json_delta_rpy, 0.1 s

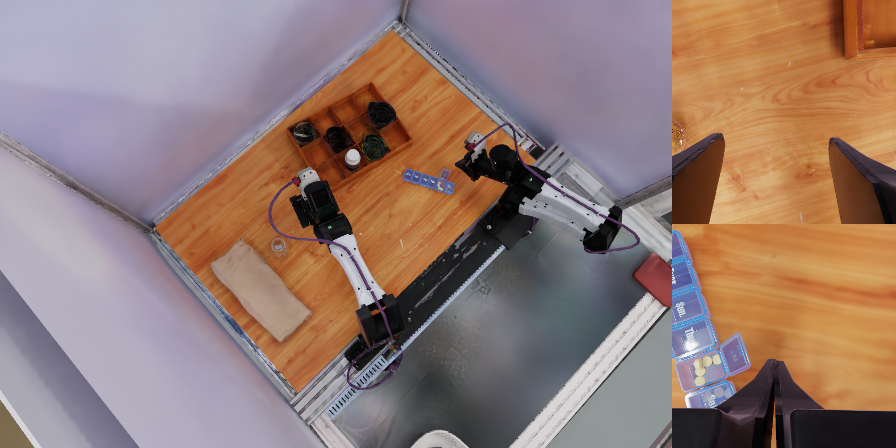R 212 -271 93, 84 12 -53, 14 -99 1, 0. L 403 179 168, 64 -16 -75, -24 -97 0, 60. Camera 90 399 1467, 17 -17 -97, -68 -73 1

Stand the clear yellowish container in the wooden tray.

{"left": {"position": {"x": -2.9, "y": 14.0, "z": -0.8}, "rotation": {"roll": 0.0, "pitch": 0.0, "yaw": 1.4}, "grip": 0.73}}
